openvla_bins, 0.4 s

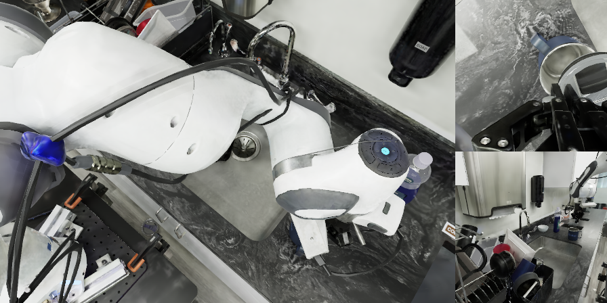R 212 160 737, 3 46 88, -26 -85 46, 8. Camera 899, 0 -45 -89

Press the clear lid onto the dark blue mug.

127 146 138 121 115 134 0
